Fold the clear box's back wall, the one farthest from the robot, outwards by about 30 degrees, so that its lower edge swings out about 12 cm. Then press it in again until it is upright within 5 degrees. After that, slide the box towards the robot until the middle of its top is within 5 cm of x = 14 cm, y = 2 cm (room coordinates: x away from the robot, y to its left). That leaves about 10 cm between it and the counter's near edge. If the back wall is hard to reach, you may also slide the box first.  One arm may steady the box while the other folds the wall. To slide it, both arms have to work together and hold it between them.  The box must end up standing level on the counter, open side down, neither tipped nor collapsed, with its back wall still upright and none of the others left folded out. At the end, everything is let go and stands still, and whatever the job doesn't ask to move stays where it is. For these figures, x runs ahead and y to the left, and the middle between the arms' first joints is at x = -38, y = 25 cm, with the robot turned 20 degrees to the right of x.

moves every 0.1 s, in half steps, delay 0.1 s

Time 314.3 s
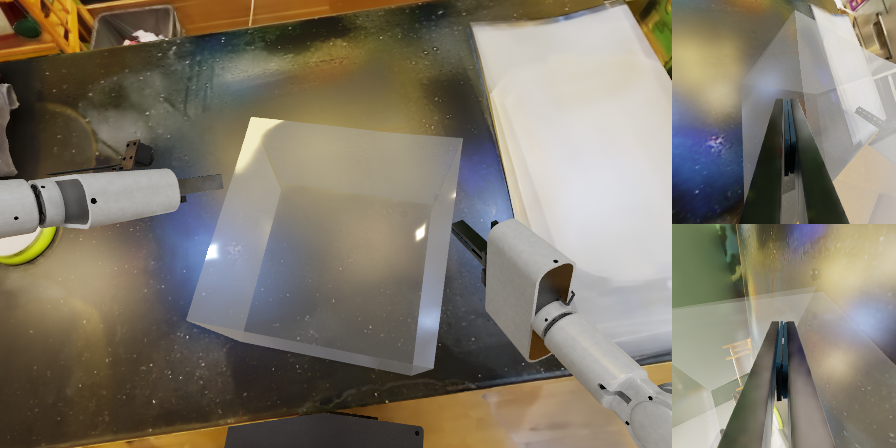C568 R535643302465552578515585449000e578615173 L452617308558568546581447475000e351587237

R510524531497486494500 L527450487503518512500
R507522529497486494500 L554460476503510506500e554488516
R505520526499486494500 L575472469e577512503
R505520526500490496500 L579498467
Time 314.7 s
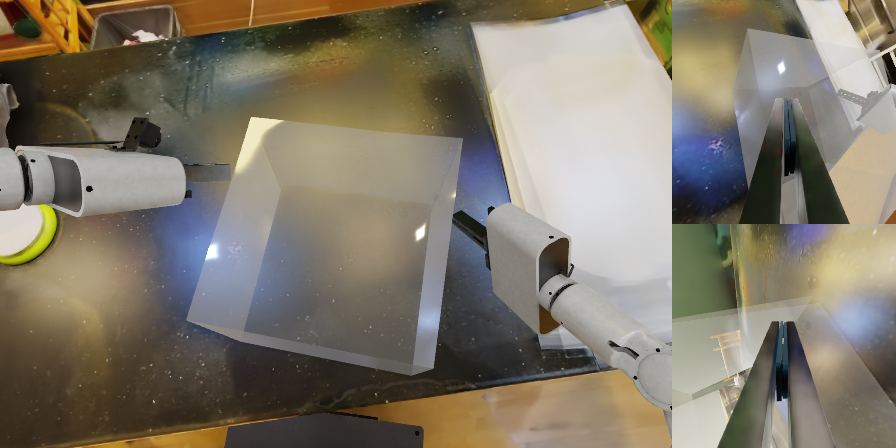C568 R536649308460555573524583450000e582610182 L458607306558571541581455463000e356578243

R503520524500494498500 L571514470
R501520522 L552526476
R496522521 L536528484e547536474
R492520517 L517526492e535540472
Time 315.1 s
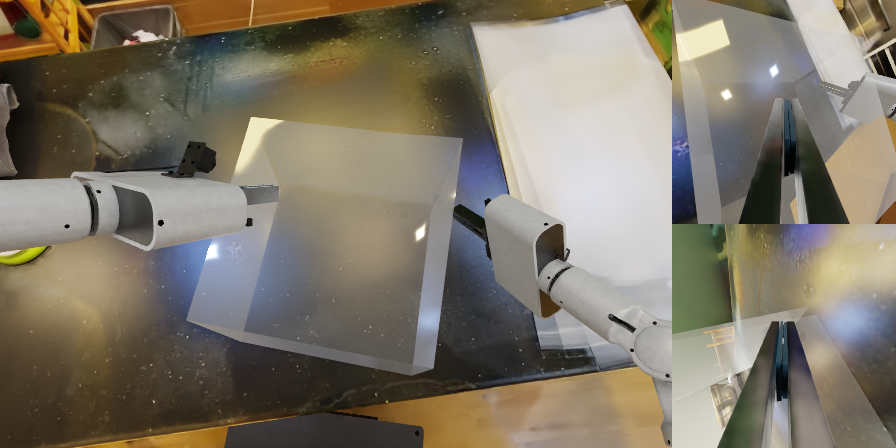C568 R538655313457557571530582452000e581607188 L473609299558571540581455462000e370582242

R492518515 L505524493
R493514513 L496520496
R493510509 L495516495
R496506504 L496510496e507516487
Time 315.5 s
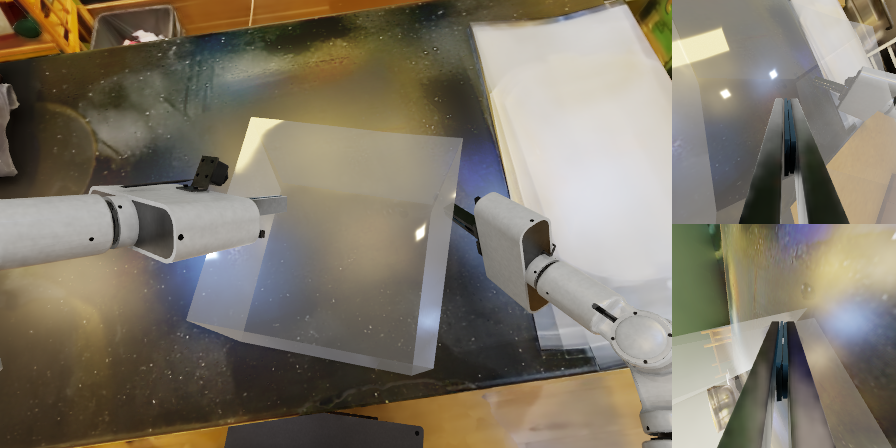C568 R536658315457557570530582452000e578606191 L474614298559570540581454462000e373587238

Le509510491
hold
hold
hold
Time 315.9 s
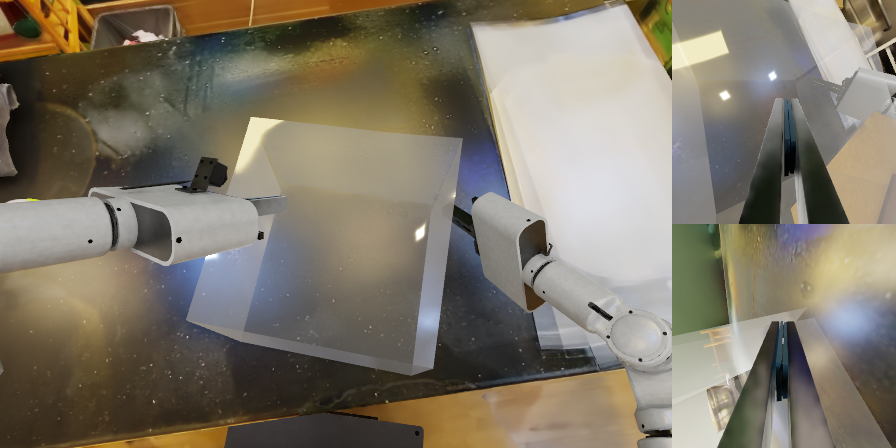C568 R535659315457557570530582452000e577606191 L474614298559570541580454462000e374589236

R499498510
R496498521 L500506500
R495496523 L500506500
R494498521498500500500
R492498521 L498504498
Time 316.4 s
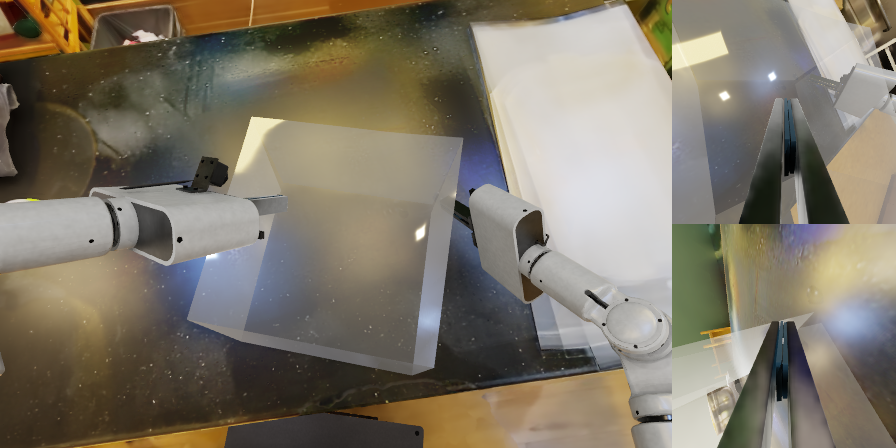C568 R535659319457557570530582451000e575604195 L475614298559570541580454462000e374589236

R490498519 Le509508493
R488498518 Le511508493
R488498518
R490496517498502502500
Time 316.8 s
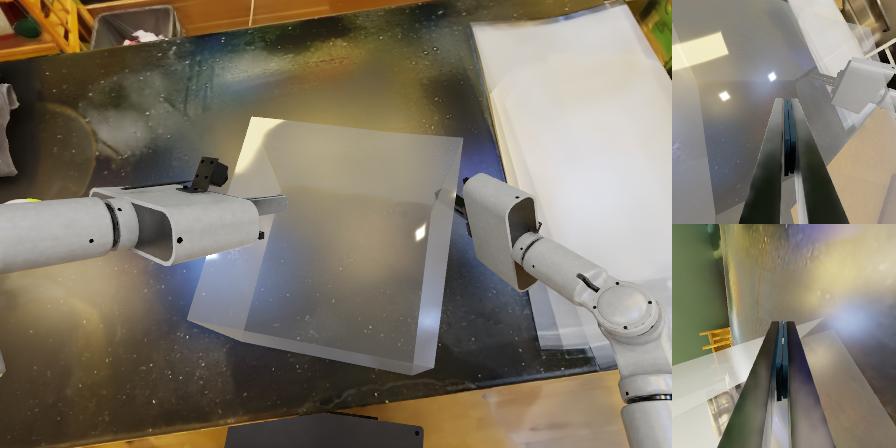C568 R533659323457558570530582451000e572601199 L475614298559569541580454462000e375590235

R492494517496504504500
R494490517497504506500
R494488517497506508500
R494480515495506509500
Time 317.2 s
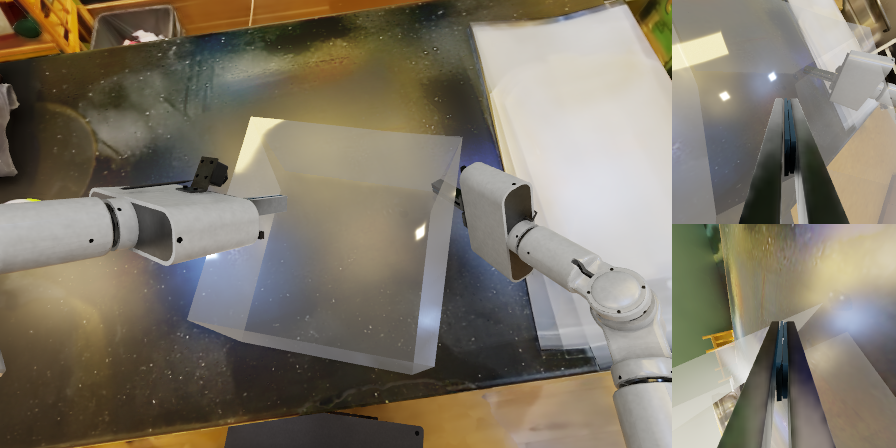C568 R532658327457558570526582448000e570598203 L474614298559569541580454462000e375590235

R496472515495506509500
R496466517495508509500
R496466519495508509500
R496464515496504504500
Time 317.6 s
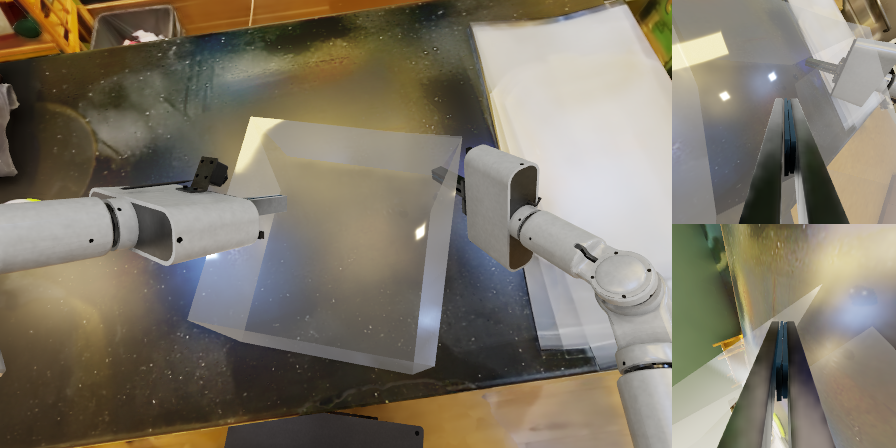C568 R531652330457557570516581444000e569595206 L474614298559569541580454462000e375590235

R495462511
R497464508
R497466506
R497472506
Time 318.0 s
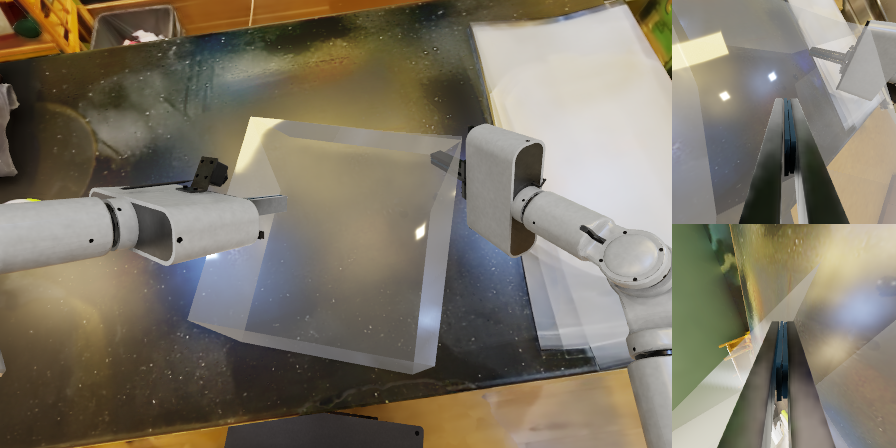C568 R529644332457557570514581442000e570593208 L474614298559569541580454462000e375590235

R499476506
R500486502
R500494500
hold
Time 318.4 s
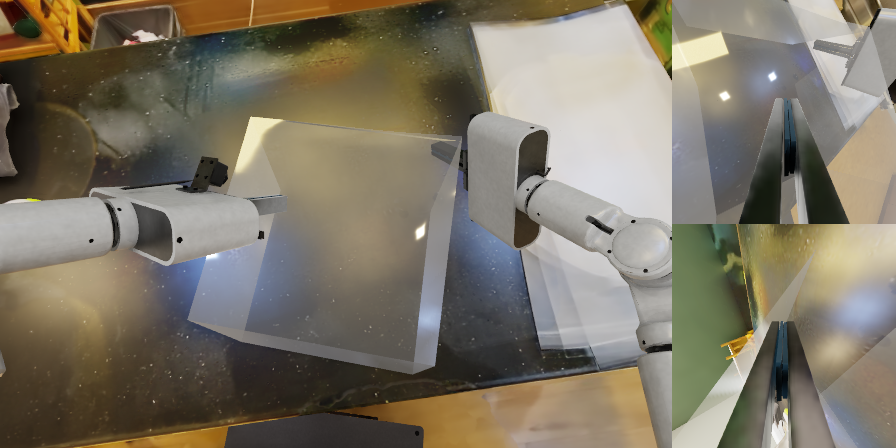C568 R529640333457557570514581443000e570592209 L474614298559569541580454462000e375590235

hold
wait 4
R517500492 L498500498
R537498486
R547494486500498500500
